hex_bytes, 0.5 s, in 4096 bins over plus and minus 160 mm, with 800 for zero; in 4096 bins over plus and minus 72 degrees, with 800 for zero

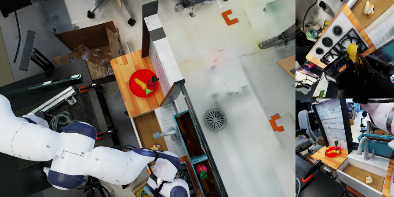R 164 1186 -259, 15 99 -8, 40 1 92, 30. Camera 1388, 0 99 17, 100 0 0

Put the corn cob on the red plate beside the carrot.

ADC90C6337F17FE7E6FFE
